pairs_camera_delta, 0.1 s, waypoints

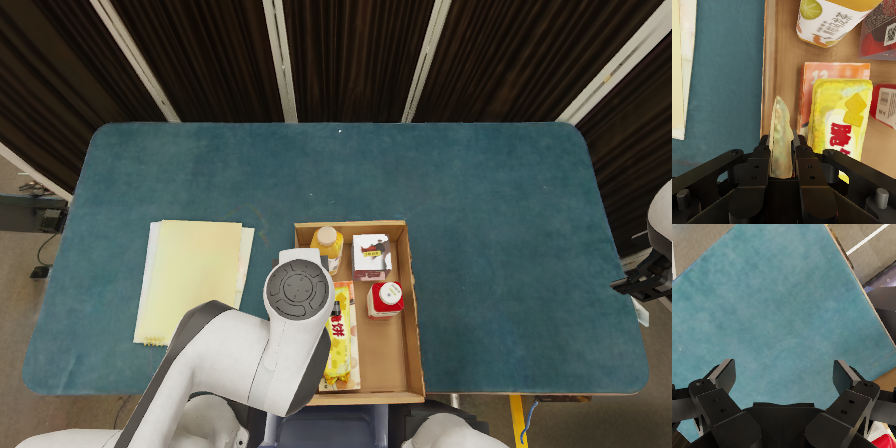R 459 62 567, 0 36 93, -59 75 -29, 85. L -60 177 707, -6 32 94, 99 -7 8, 12. Camera 870, 1 -36 -93

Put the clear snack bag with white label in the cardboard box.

R: position x=+0 y=+0 z=-1 rotation rx=+0.1 ry=+0.0 rz=-0.3 grip=+1 | L: position x=+10 y=+11 z=+16 rotation rx=-2.4 ry=+1.1 rz=-0.3 grip=-12
